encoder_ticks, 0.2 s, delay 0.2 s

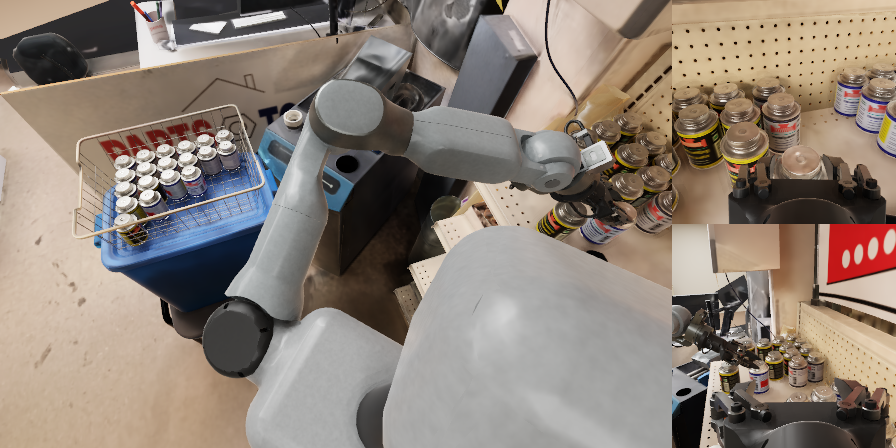R joints 26 -37 -28 84 71 -34 -80, 295 -568 282, 84 48 -27, 49 -87 -1, 89. L joints 128 84 -100 -77 -115 21 -5, 590 -281 99, 43 -75 -50, -87 -50 0, 57. Camera -26 53 700, 42 24 -87, 50 -87 0
2342,1631,1731,3000,2853,1665,1136,89,3510,3004,909,1173,734,2292,1990,57

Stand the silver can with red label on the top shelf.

2342,1631,1731,3000,2853,1665,1136,89,3463,2955,892,1121,709,2328,1985,58
